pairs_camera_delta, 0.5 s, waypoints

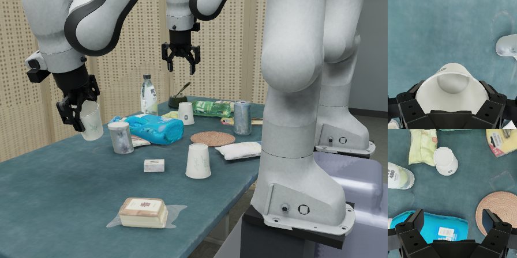R -45 -213 1314, 2 86 52, 93 17 -31, 74. L -268 -25 912, 12 79 61, 27 -61 74, 66. Camera 428, 0 -95 -30

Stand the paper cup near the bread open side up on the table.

R: position x=-4 y=+26 z=+64 rotation rx=+16.8 ry=+1.2 rz=-8.0 grip=+1 | L: position x=-29 y=+87 z=+1 rotation rx=-17.1 ry=-2.4 rz=+5.4 grip=-1
